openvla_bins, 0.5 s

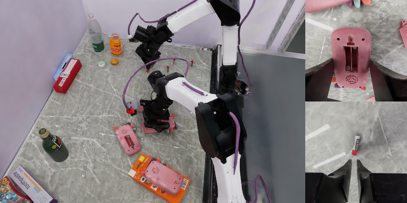R -21 -171 1121, -35 33 88, 59 -65 48, 12. L 15 86 927, -38 59 71, -19 -80 57, 67. Camera 850, 1 -59 -81

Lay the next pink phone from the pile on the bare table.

128 128 128 128 128 128 34 144 119 157 131 108 107 78
